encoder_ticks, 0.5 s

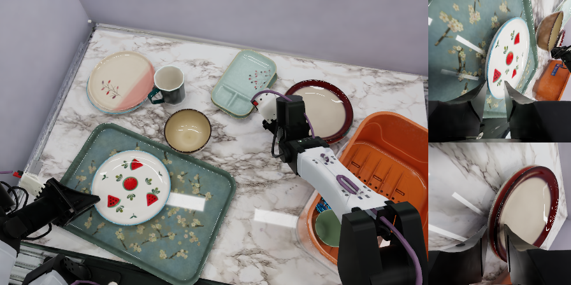R joints 23 124 83 -5 14 -39, 511 -153 27, 70 3 -71, 60 -56 57, 28. L joints 45 53 21 -34 46 -12, 186 323 60, 70 -30 -65, 43 -55 72, 32. Camera 141 -10 751, 35 8 -93, 21 -98 -1
2305,3461,2987,1991,2212,1601,28,2563,2654,2285,1665,2576,1916,32

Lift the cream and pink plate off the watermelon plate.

2301,3488,2992,2009,2224,1593,0,2435,2700,2416,1730,2350,1652,23
